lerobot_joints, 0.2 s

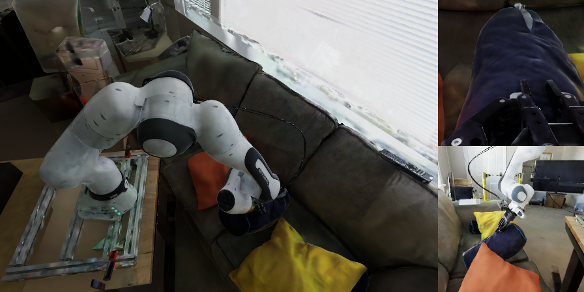R joints -12 47 8 -113 120 161 26, 590 -34 418, 51 29 -81, 48 -88 -1, 25. Camera 363 -429 1353, 6 62 -78, 99 -10 0
{"j1.pos": -12.3, "j2.pos": 47.2, "j3.pos": 7.7, "j4.pos": -113.1, "j5.pos": 120.2, "j6.pos": 161.0, "j7.pos": 26.4, "grip.pos": 28}

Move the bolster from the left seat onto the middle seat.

{"j1.pos": -10.8, "j2.pos": 48.6, "j3.pos": 6.6, "j4.pos": -111.3, "j5.pos": 124.0, "j6.pos": 161.1, "j7.pos": 23.3, "grip.pos": 0}
